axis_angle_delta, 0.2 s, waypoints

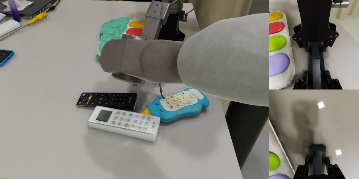R 285 -38 19, 0 0 -100, -94 34 0, 38. L 311 33 13, -28 -77 -57, -94 34 0, 40. Camera 339 627 417, 6 -77 -64, -100 -8 1

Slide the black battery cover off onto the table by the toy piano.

right position: -0.2 -0.7 0.0; rotation: -0.65 0.73 0.18 0.2; gripper: 3.3
left position: -0.1 0.2 -0.2; rotation: 0.80 0.57 0.18 0.6; gripper: 0.0
